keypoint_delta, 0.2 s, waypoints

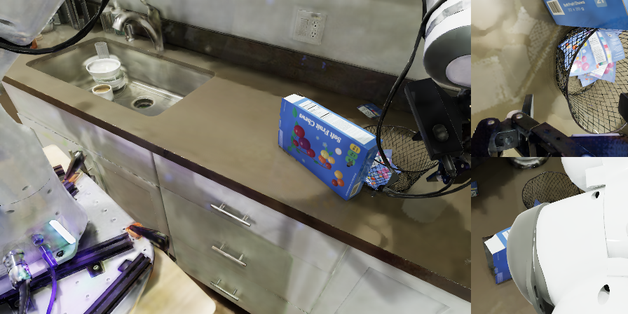R 395 382 425, 4 94 33, -3 -33 94, 88. Camera 540, 2 67 74, 100 -3 0

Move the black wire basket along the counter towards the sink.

R501502502499499499499499499
